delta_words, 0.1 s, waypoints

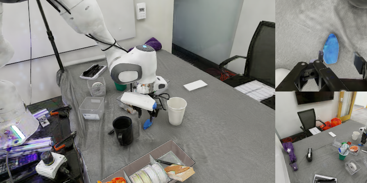R 1 572 607, -3 100 1, -87 -2 48, 57. Camera 617, -4 57 82, 100 6 0

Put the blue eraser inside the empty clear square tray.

R right 9 down 36 near 2 tipright 1 open 1
